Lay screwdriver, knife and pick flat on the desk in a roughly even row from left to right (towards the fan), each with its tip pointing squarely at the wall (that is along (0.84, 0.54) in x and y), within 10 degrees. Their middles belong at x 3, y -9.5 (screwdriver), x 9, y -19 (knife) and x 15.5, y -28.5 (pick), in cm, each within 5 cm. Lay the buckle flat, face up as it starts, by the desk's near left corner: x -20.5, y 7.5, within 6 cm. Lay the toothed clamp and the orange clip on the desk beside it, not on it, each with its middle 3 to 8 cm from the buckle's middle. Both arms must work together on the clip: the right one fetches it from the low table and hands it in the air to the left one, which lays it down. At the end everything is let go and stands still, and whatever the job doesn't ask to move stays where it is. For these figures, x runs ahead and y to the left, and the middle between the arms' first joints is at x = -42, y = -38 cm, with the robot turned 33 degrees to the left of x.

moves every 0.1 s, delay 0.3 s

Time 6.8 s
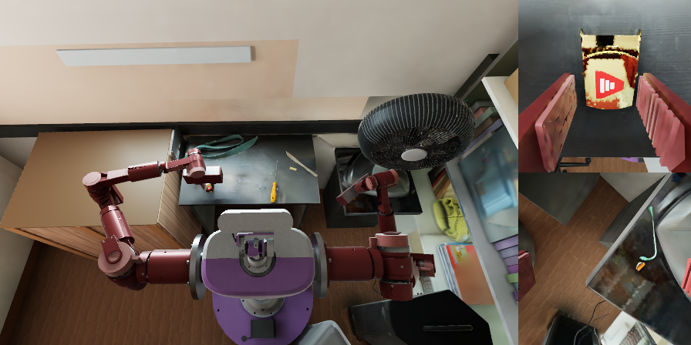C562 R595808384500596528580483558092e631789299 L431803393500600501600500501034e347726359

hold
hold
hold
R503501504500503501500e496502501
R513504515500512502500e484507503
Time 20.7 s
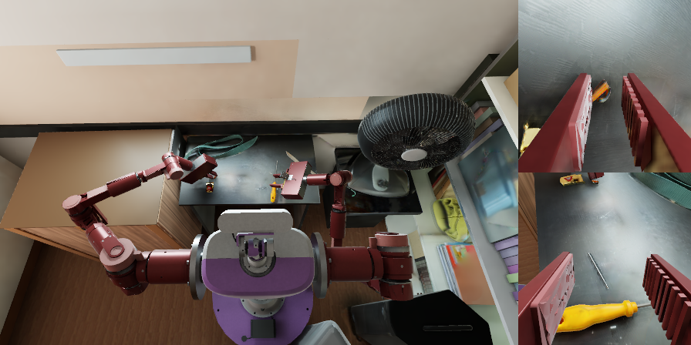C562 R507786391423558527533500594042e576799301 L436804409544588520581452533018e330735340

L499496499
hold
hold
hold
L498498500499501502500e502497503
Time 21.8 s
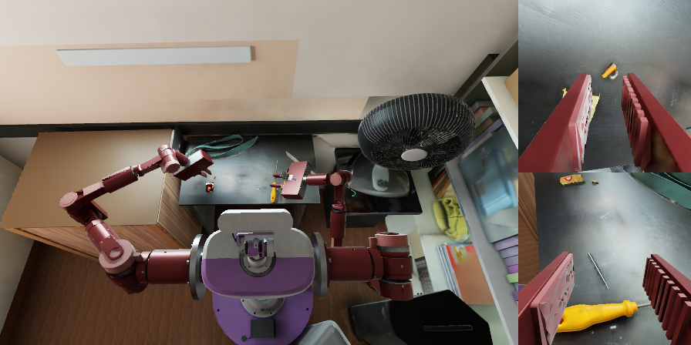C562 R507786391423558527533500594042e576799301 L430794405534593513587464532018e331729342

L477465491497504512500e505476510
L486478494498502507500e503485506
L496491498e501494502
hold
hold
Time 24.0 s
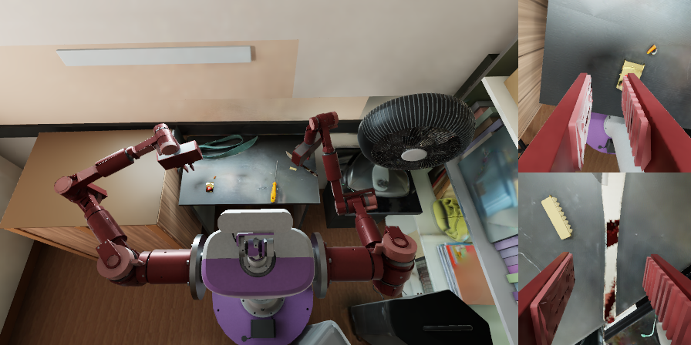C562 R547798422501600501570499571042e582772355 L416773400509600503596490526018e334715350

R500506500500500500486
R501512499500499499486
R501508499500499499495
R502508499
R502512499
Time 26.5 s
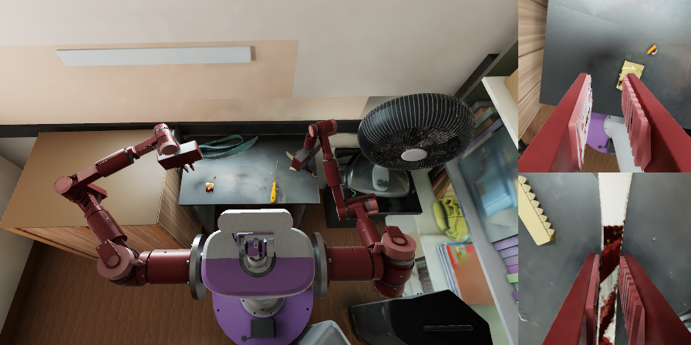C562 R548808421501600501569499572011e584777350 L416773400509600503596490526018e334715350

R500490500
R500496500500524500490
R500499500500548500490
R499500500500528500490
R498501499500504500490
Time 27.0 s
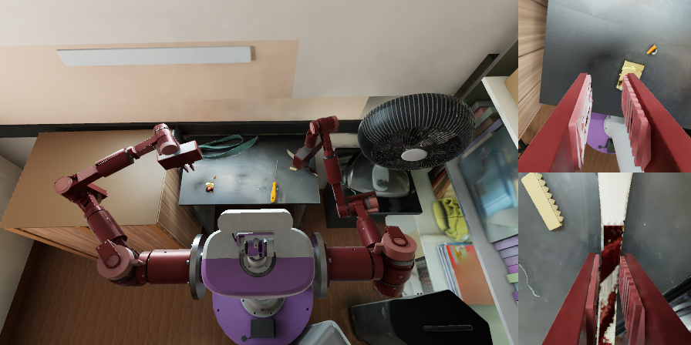C562 R549803420502600500569499572011e584775352 L416773400509600503596490526018e334715350

hold
hold
R497500499500501500490e498500500
R487502497499505500490e493500499
R475504495499510500490e487500499
R466505493500514500490e483500497
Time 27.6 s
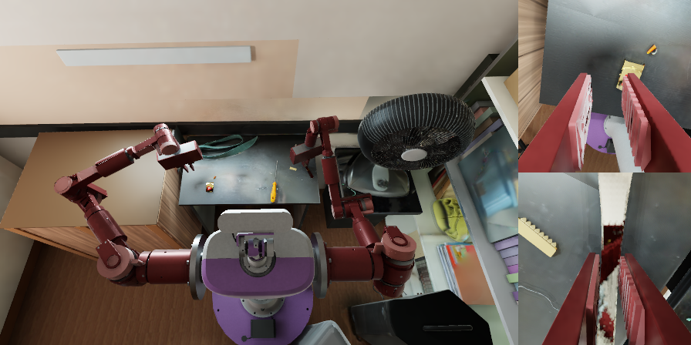C562 R549802421502600501593498537011e578775351 L416773400509600503596490526018e334715350

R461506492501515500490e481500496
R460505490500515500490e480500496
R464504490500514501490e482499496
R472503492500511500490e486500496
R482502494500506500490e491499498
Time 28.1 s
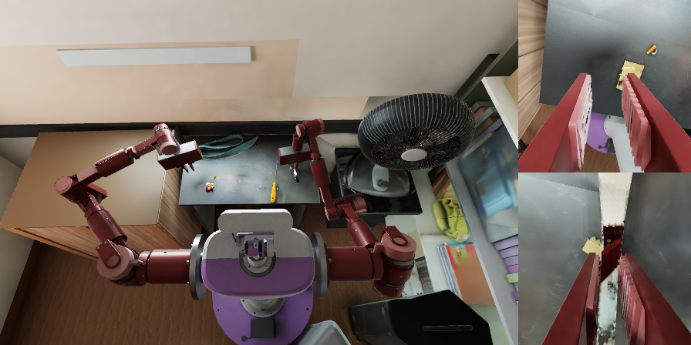C562 R533804417502600500599498514011e571775350 L416773400509600503596490526018e334715350

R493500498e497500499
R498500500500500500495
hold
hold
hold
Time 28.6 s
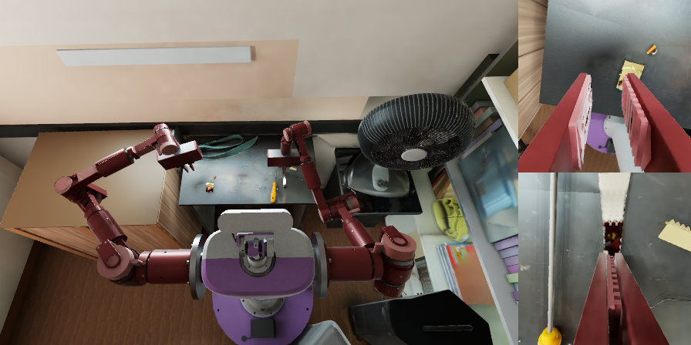C562 R522806413502600499600498500000e565775349 L416773400509600503596490526018e334715350

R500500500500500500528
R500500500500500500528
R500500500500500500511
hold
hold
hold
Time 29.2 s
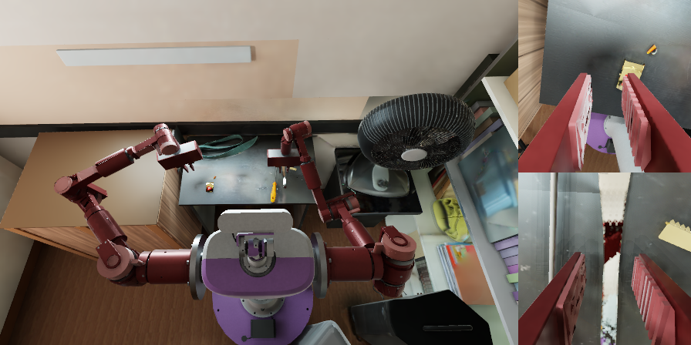C562 R522806413501600499600499500028e566775349 L416773400509600503596490526018e334715350

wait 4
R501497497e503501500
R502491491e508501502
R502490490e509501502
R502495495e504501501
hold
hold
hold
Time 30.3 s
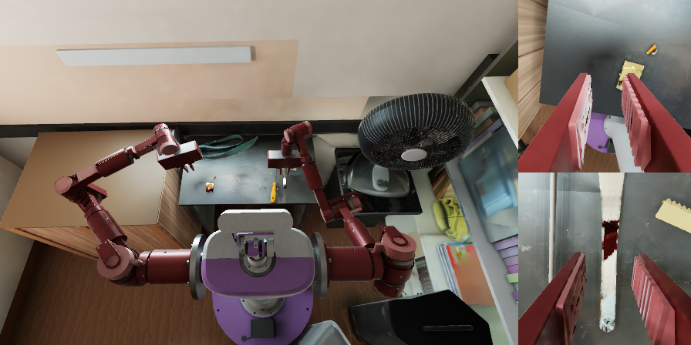C562 R523803410501600499600499500028e568775349 L416773400509600503596490526018e334715350

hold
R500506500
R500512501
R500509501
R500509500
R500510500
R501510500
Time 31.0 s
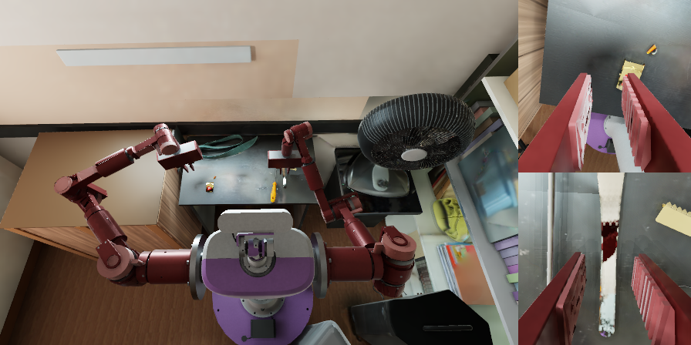C562 R523805411501600500600499500028e568776349 L416773400509600503596490526018e334715350

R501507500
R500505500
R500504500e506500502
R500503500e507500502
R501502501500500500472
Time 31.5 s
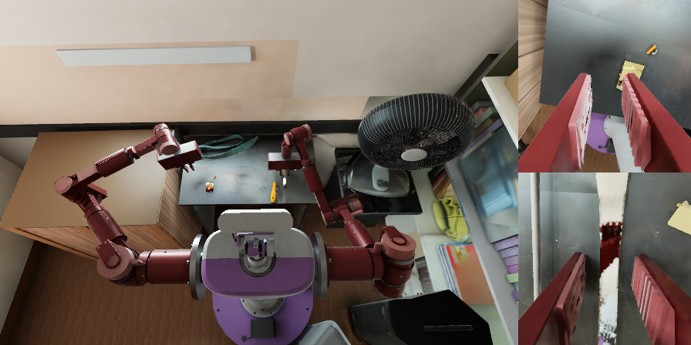C562 R523809411501600500600499500028e569777347 L416773400509600503596490526018e334715350

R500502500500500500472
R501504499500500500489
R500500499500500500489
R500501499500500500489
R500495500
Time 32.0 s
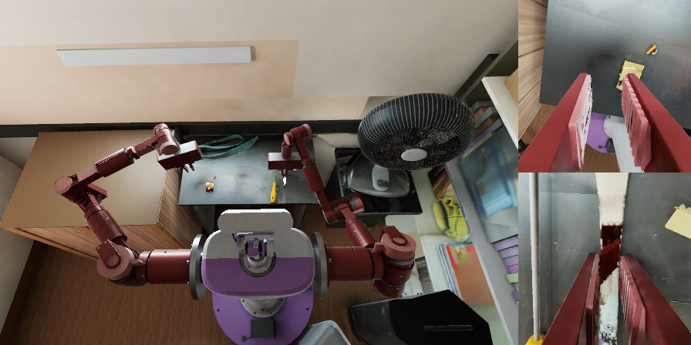C562 R523809411501600500600499500011e570777348 L416773400509600503596490526018e334715350

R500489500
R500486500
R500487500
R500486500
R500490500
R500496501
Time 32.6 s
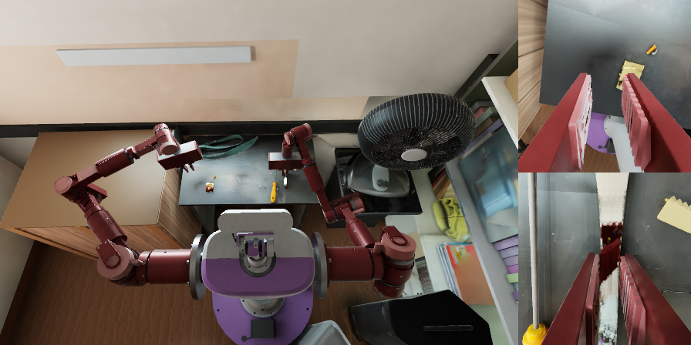C562 R524807410502600499600498500011e570777349 L416773400509600503596490526018e334715350

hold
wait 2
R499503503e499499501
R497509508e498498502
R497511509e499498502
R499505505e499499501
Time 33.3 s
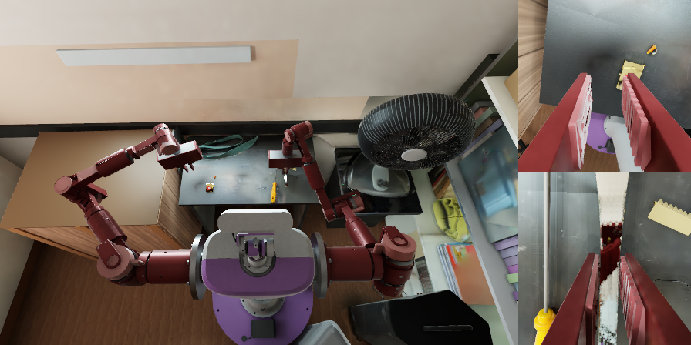C562 R524803411502600499600498500011e570775350 L416773400509600503596490526018e334715350

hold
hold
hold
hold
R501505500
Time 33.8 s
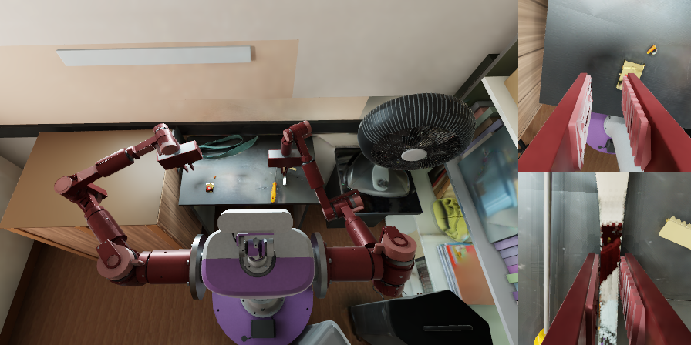C562 R523806413502600499600498500011e569775350 L416773400509600503596490526018e334715350

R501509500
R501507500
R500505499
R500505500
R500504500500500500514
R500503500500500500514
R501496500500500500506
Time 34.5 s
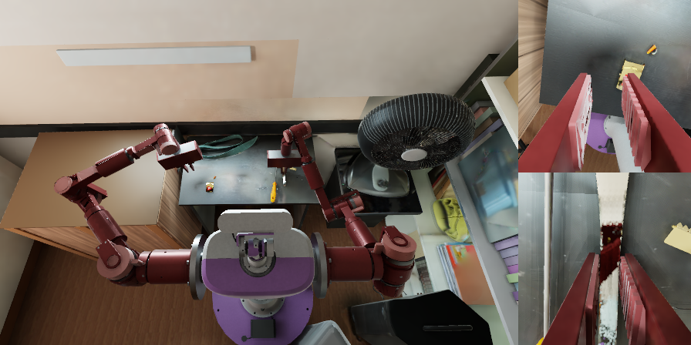C562 R522808414501600500600499500011e570775350 L416773400509600503596490526018e334715350

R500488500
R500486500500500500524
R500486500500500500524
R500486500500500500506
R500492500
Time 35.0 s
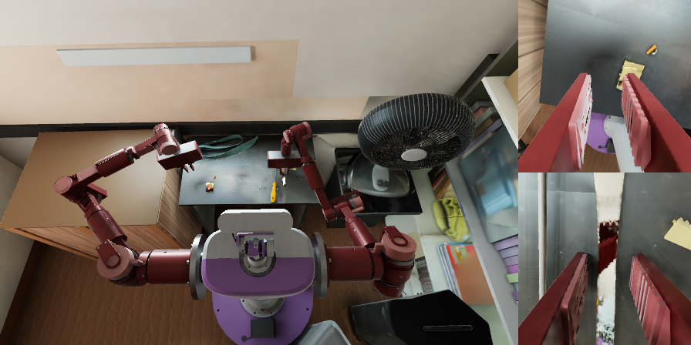C562 R523808413501600499600499501025e570775350 L416773400509600503596490526018e334715350

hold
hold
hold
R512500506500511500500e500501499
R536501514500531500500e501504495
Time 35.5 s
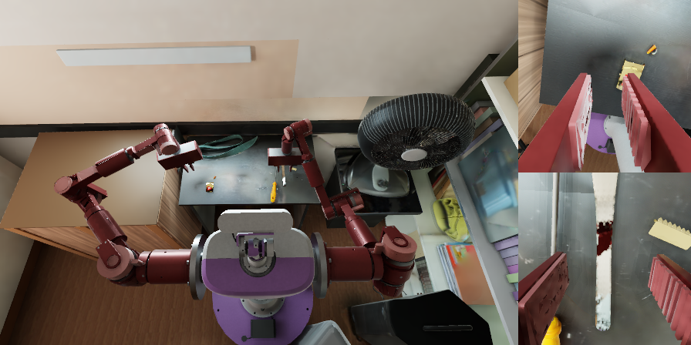C562 R523803413502600500600498500049e569774352 L416773400509600503596490526018e334715350

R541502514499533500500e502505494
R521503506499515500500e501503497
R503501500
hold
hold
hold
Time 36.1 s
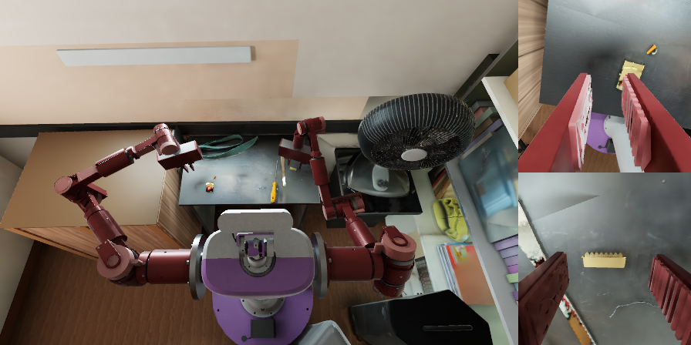C562 R535802419501600500593499464049e570774351 L416773400509600503596490526018e334715350

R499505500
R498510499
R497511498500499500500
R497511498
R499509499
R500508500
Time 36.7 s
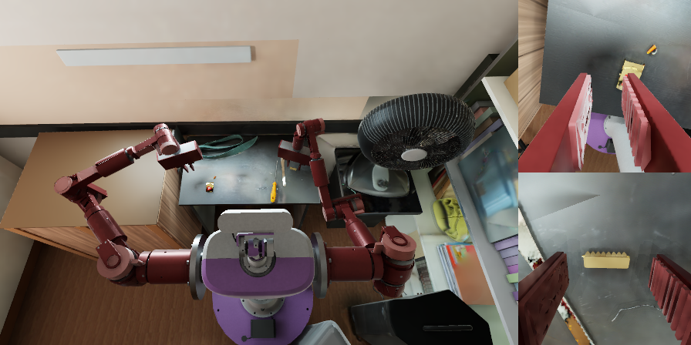C562 R535804418501600499594499465049e570775349 L416773400509600503596490526018e334715350

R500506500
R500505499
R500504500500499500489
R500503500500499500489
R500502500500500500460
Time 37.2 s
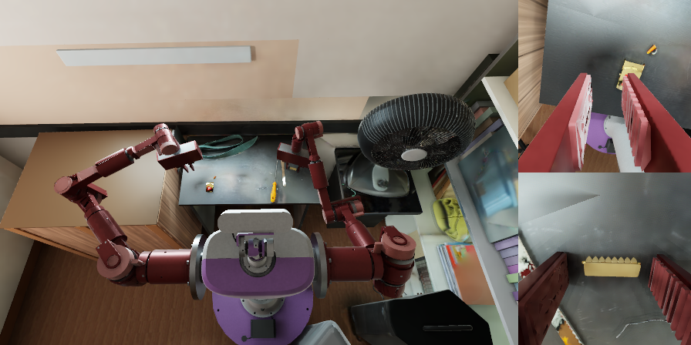C562 R534808418501600499594499465049e569777348 L416773400509600503596490526018e334715350

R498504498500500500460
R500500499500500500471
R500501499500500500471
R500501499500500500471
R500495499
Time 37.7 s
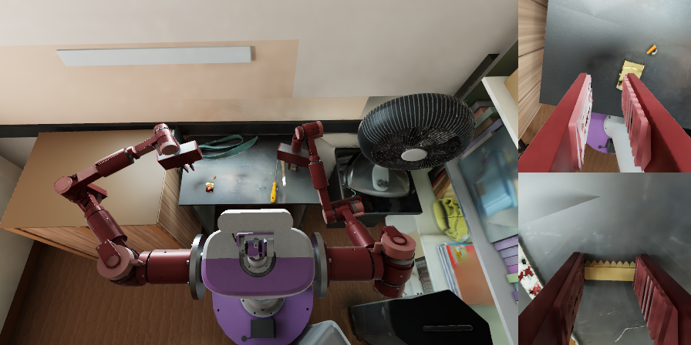C562 R534809418501600500594499466030e570777347 L416773400509600503596490526018e334715350

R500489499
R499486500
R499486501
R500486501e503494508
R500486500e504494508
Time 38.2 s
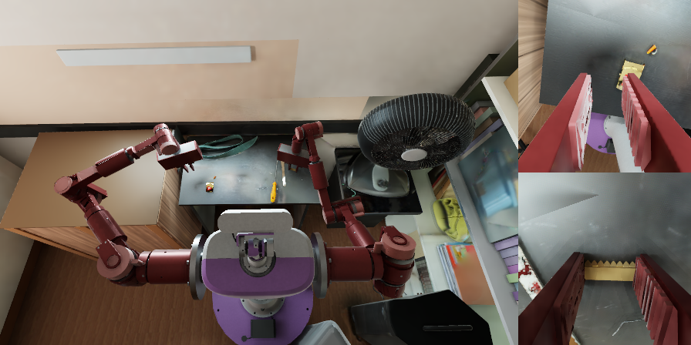C562 R534808417502600499594498466029e570777348 L416773400509600503596490526018e334715350

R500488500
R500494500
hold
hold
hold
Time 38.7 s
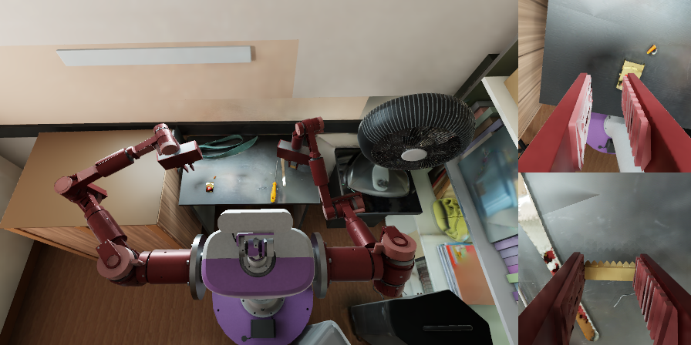C562 R534801417501600499594499466029e570774351 L416773400509600503596490526018e334715350

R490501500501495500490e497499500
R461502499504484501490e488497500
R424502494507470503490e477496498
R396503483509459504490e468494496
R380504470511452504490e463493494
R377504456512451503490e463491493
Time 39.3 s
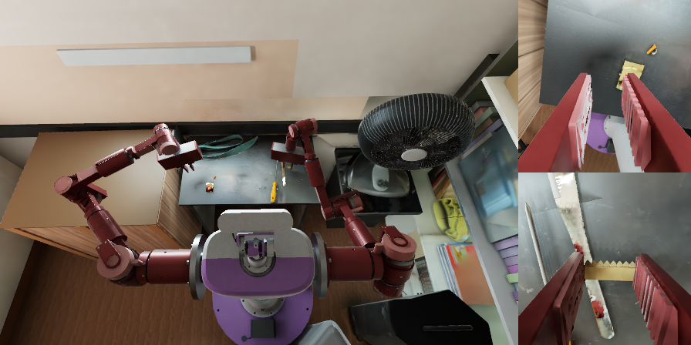C562 R522801416500600503599501484029e566773350 L416773400509600503596490526018e334715350

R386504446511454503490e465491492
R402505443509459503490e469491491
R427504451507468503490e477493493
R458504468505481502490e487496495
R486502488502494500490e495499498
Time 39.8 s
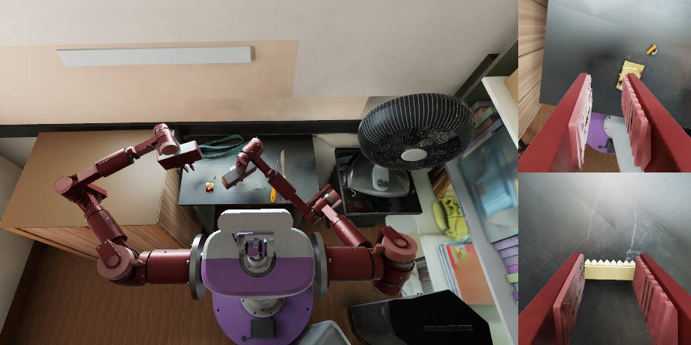C562 R461804395483597516575502566029e549769347 L416773400509600503596490526018e334715350

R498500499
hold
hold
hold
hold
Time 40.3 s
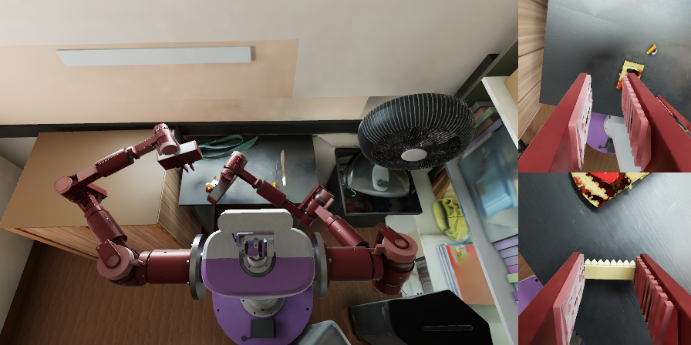C562 R446805384478596517557499582029e543768345 L416773400509600503596490526018e334715350

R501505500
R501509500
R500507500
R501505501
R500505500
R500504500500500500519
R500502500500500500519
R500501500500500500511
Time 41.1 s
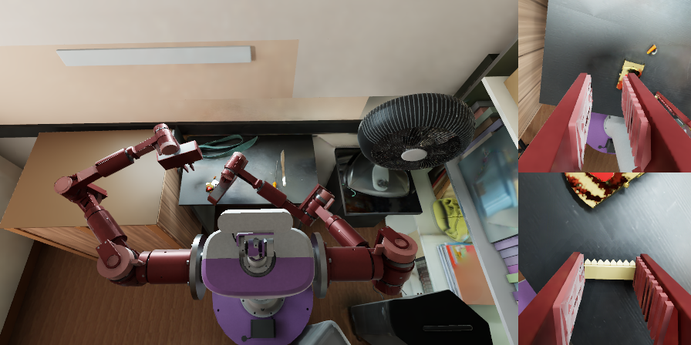C562 R446807385477596517557499582030e543768345 L416773400509600503596490526018e334715350

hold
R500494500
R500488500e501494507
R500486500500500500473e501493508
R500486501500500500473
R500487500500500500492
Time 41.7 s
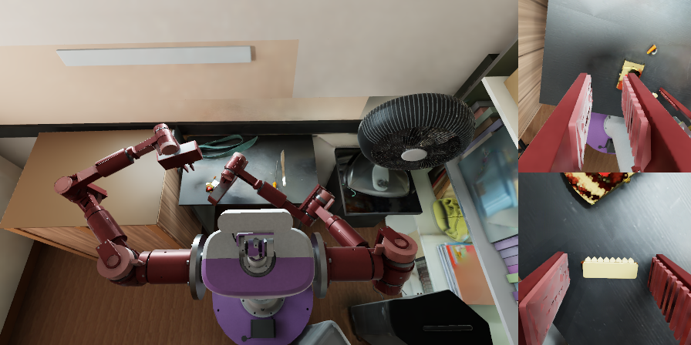C562 R446808385478596517558499582048e544768345 L416773400509600503596490526018e334715350

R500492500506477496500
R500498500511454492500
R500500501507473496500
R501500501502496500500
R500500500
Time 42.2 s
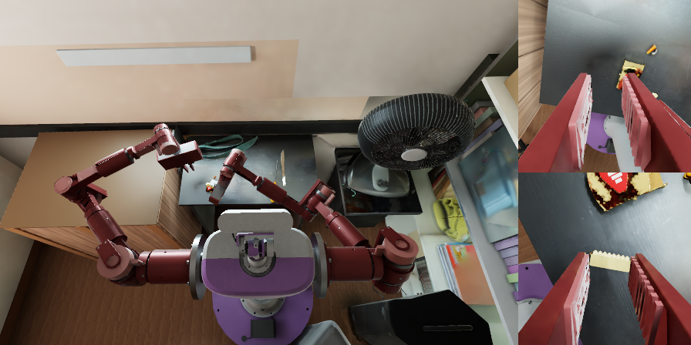C562 R446802384478596517534492594023e544764349 L416773400509600503596490526018e334715350

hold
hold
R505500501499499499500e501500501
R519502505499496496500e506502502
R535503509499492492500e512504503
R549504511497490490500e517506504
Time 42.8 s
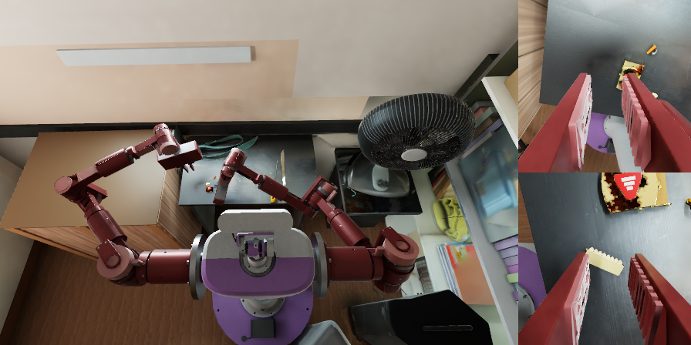C562 R446801385477596518520487597023e546763352 L416773400509600503596490526018e334715350

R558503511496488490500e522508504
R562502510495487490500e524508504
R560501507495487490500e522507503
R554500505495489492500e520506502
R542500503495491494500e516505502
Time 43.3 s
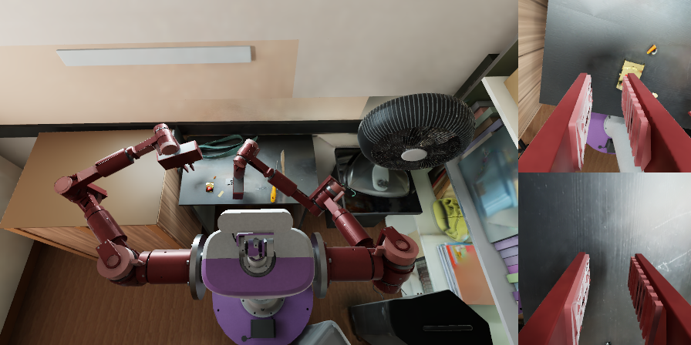C562 R469802391490599510499490599023e554765354 L416773400509600503596490526018e334715350

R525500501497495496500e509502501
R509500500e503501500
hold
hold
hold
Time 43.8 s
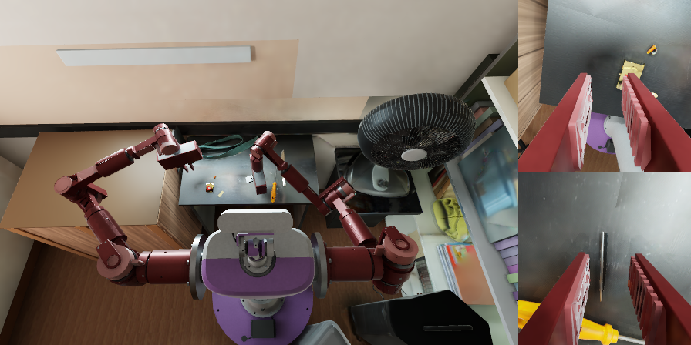C562 R491802393501600502482498598023e563768356 L416773400509600503596490526018e334715350

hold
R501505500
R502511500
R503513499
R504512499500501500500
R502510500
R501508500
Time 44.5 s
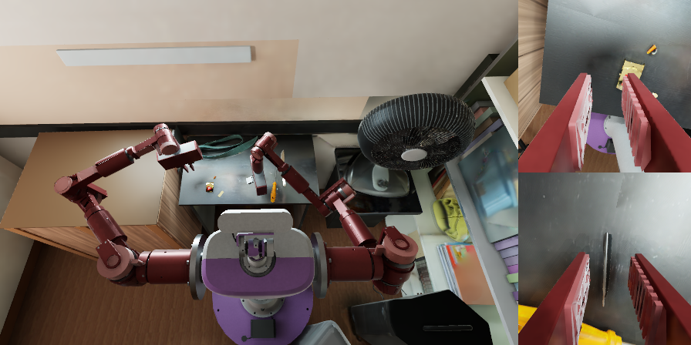C562 R492805392501600502482499598023e563769355 L416773400509600503596490526018e334715350

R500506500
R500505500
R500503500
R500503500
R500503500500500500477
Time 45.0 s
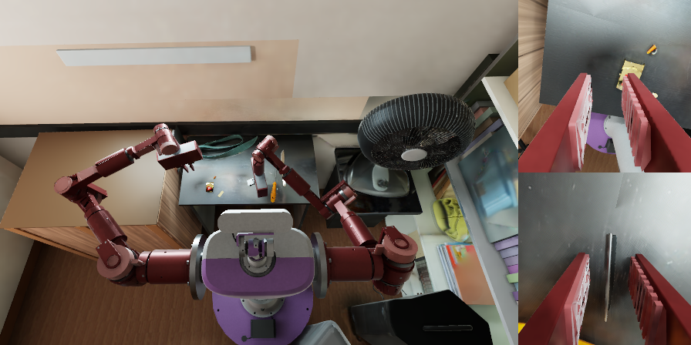C562 R493809392501600502483498598023e565771353 L416773400509600503596490526018e334715350

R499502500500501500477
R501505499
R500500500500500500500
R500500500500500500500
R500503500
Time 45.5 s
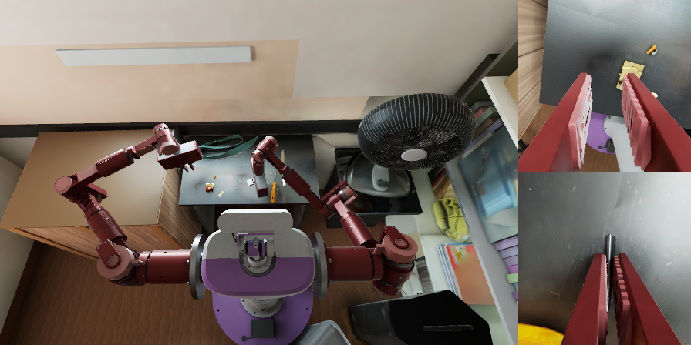C562 R492809392501600502483498598004e565771353 L416773400509600503596490526018e334715350

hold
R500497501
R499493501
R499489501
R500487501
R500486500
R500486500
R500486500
